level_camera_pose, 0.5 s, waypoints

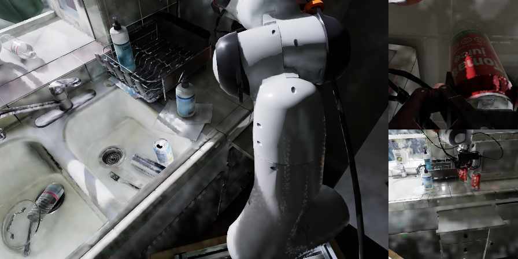R 135 601 894, -24 95 22, -68 0 -74, 62. Camera 709, -1 77 63, 100 1 0
R534650473476595522432500426062

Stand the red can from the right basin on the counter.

R534656473476594522432500426062
